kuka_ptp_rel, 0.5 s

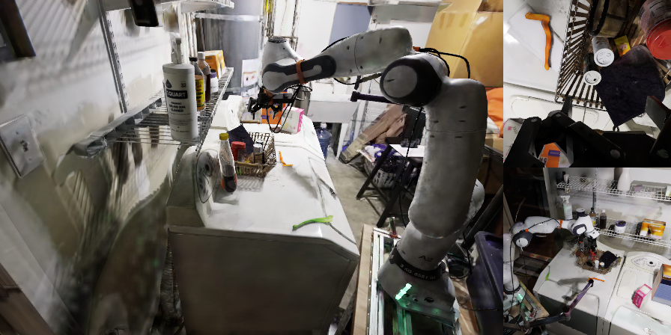R joints -28 18 5 -90 -13 123 35, 652 -322 237, 18 -24 -95, 79 62 -1, 85. Camera 265 658 630, 34 -78 -53, -90 -43 6

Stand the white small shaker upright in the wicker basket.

PTP_REL {A1 0.33, A2 -0.10, A3 -0.35, A4 -0.32, A5 -0.14, A6 0.36, A7 0.20}
GRIP(84.8)
